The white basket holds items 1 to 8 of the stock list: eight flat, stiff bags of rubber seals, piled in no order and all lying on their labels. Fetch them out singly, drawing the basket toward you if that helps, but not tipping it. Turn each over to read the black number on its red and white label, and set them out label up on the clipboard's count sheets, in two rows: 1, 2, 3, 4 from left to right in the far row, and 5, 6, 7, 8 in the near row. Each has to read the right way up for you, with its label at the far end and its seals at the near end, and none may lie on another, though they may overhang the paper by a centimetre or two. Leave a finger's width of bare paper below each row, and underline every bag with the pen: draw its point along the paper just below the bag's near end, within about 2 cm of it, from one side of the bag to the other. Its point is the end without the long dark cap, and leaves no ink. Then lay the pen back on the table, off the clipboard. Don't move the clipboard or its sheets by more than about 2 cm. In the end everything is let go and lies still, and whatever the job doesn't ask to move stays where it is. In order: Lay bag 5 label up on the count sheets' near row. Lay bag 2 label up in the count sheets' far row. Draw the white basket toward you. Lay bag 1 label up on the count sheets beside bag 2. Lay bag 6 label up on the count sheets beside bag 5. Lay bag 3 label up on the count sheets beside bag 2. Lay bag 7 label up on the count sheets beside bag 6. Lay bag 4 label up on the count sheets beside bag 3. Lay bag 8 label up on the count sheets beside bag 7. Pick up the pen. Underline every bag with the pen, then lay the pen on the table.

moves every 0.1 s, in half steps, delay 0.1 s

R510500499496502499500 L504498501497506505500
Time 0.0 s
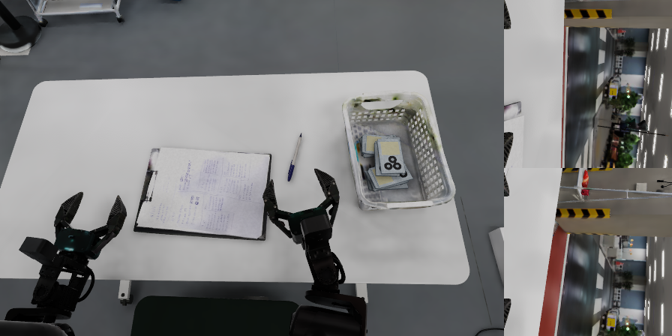C565 R512684331479512597598495522095e510658184 L402692325515512598599491486094e390655180

R520498499490502501500 L507496502496514507500
R537492501484504500500e558490491 L511490503493524512500e409494509
R549490500481504497500e579488494 L512490505488528518500e383488518
R549488498480502495500 L520484505489534521500
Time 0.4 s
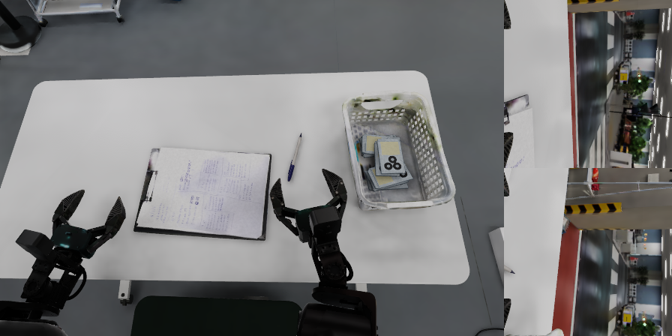C565 R518684331482521596598498519095e514658184 L403693325525519595597496475094e382655181

R549488498479504497500 L524482506490534519500
R552486501479506497500e566490516 L516484506490532517500
R552480503481506497500e574488524 L515482509490532517500e423486547
R552484501478504495500 L513482509490532519500e423484555
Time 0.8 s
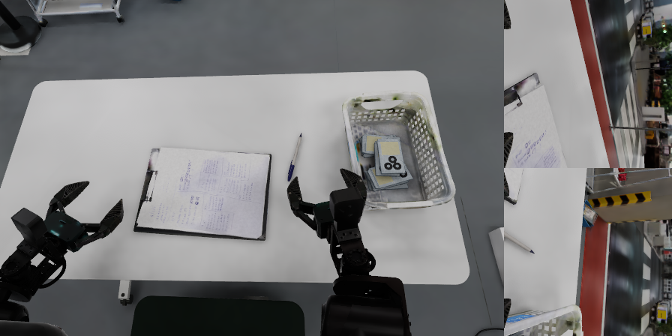C565 R529684330486540591599500515095e527656187 L408691325546534582586505450094e363652189

R552484503479504497500 L515482509491532521500
R555482506481506497500 L517482508490532519500
R555484505481506497500 L518482508490532517500
R553486505481506497500 L518484508490532519500
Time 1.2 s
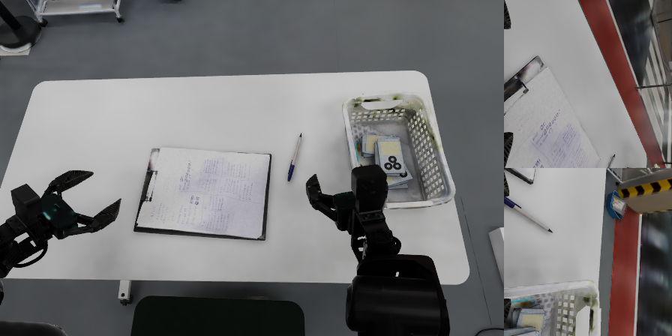C565 R539684329490555583599501512095e536655196 L410689326557548567571511431094e350648201

R555488505479506497500 L518484508490532519500
R555494505479506497500 L518484508488534518500
R557496506479506497500 L517486510488532518500
R555500505479506499500 L513488511490532519500
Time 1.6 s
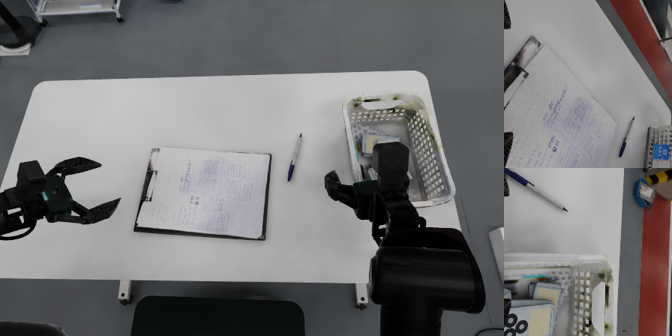C565 R548683329493566574600501508095e543654207 L414688326564559550554512417094e342644215

R555500505479506499500e547470556 L515488509490532519500
R554504503479506497500e549464556 L513488509488532519500
R558504502479506497500 L513488511488532519500
R554506501477504498500 L514488513490532519500
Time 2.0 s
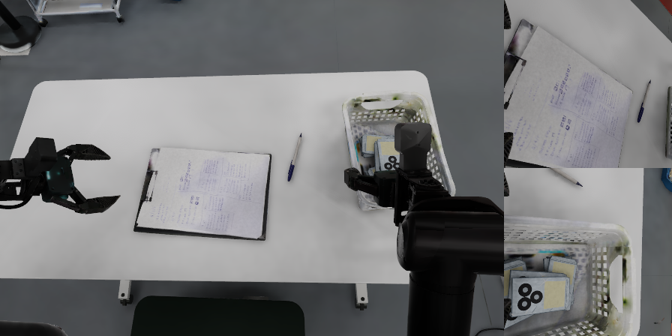C565 R559685329497577563600501503095e552648218 L417686326564571529532509406094e338638233

R548504500477504500500 L511490512490528519500
R541500498485504498500 L506492509495518512500
R532502498489504497500 L508492508496514509500
R524506498487502499500 L509496502494516510500
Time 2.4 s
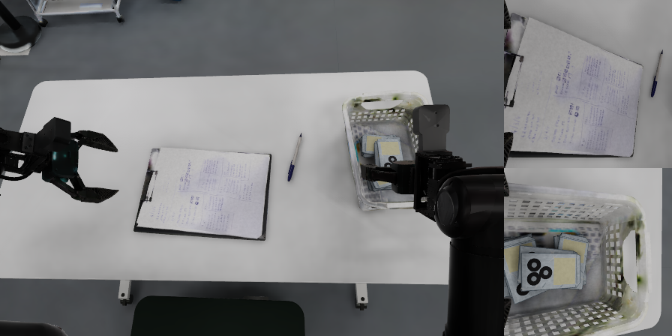C565 R567685329499585553600501500095e562638225 L419684328560579513514506401094e340634246

R529504499487502499500 L510494506496516507500
R525502500491502498500 L507496504496512507500
R516504498494502500500 L505498503495508505500
R514504497494502500500 L507496502497508505500
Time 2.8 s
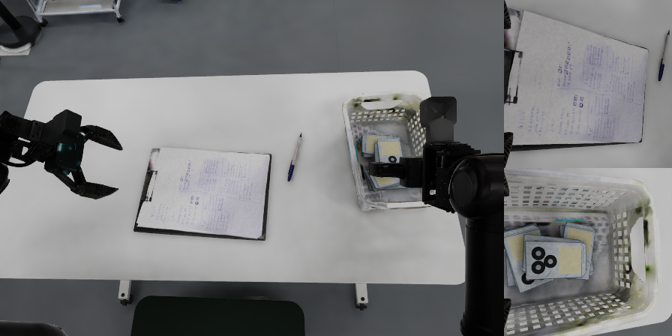C565 R571686329500588547600501499095e566632229 L420684328556582505504503400094e342632252

R516502498491502498500e521464509 L505498503497508505500
R518502497491502498500e523460511 L507496502497510505500
R520502497493502498500 L505498503497508505500
R510502499 L503498503
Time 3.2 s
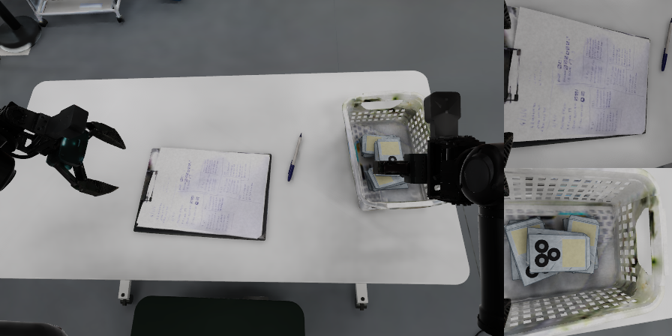C565 R574687329501591542600500497095e568627231 L421683328553585499498500400094e344631256

hold
hold
hold
hold
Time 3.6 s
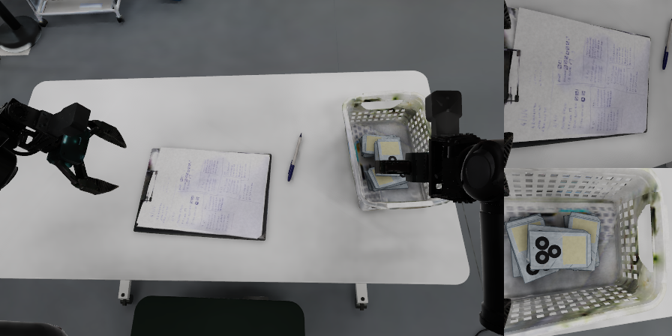C565 R575687329501591542600500497095e570624231 L421683328553585499497500400094e345630257

Re516476490
Re531450484
R509502494e534436481
R504506493e533432483
R509504494e531422486
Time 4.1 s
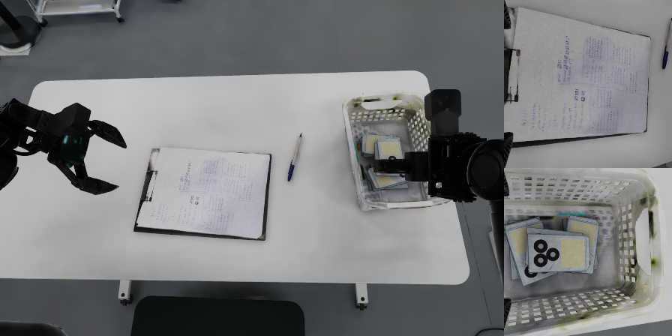C565 R573686329500591542600500499095e573618230 L421683328553585498497500400094e345630257

R511500495e530412488
R515502492e527406493
R516504490500506500500e521408495
R514506488500506502500e517422494
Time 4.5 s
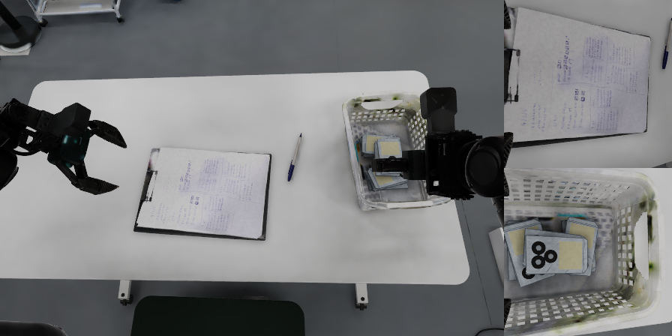C565 R573686330501591542600499501095e577608229 L421683328553585498497500400094e345630257

R517506485499508502500
R522506482499510504500
R521506484501510504500e511454485
R521504484501510504500e511456487
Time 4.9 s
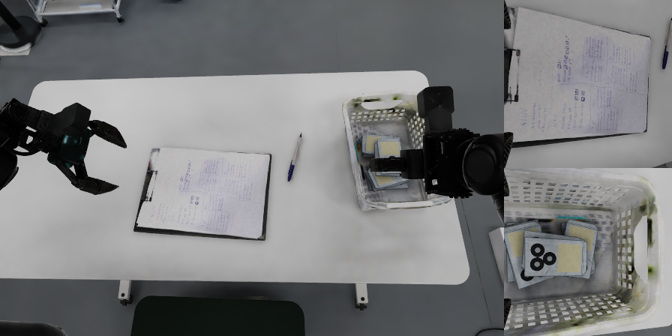C565 R572686331500591542600499502095e578603230 L421683328553585498497500400094e345630257

R522506480499510502500
R524506479499512502500
R524508481501512504500
R517506487501508504500
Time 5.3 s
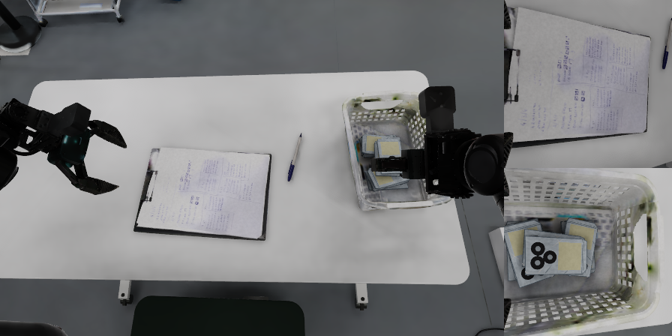C565 R574686330501590543600499500095e578600230 L421683328553585498497500400094e345630257

R510504491
hold
hold
hold
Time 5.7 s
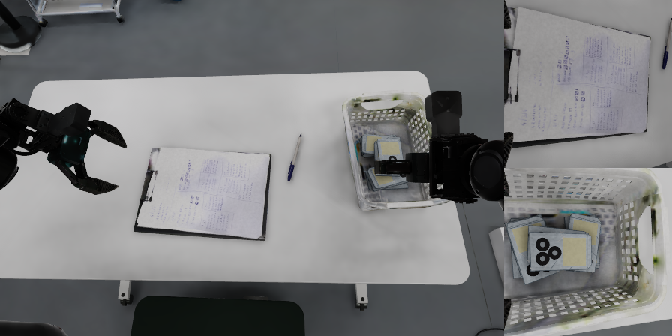C565 R574687329501591542600500498095e579599228 L421683328553585498497500400094e345630257

hold
hold
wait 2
Le485476506
Le472450513
